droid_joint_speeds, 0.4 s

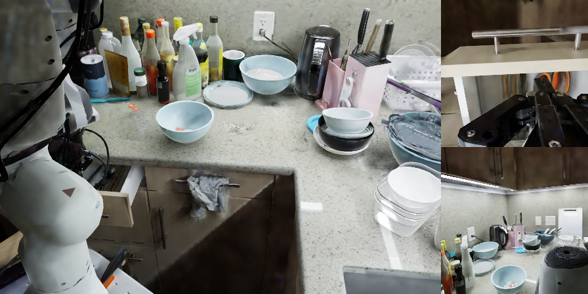R joints 2 11 43 -154 -27 163 44, 258 317 19, 0 2 -100, -46 89 1, 0. Camera -208 -515 766, 65 47 -60, 58 -81 0

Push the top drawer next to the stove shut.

[-0.08, -0.29, 0.38, -0.31, 0.86, 0.09, -0.55, 0.99]
